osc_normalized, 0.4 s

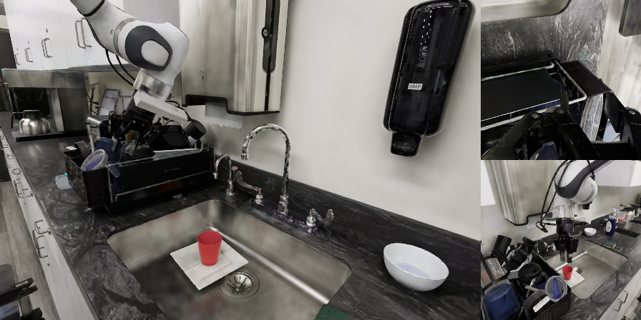R 458 244 218, -36 27 -89, -92 3 38, 42. Camera 206 -458 399, 69 67 -28, 71 -71 4

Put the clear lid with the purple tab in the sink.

[-0.048, 0.138, 0.019, 0.032, -0.004, 0.059, 0.05]
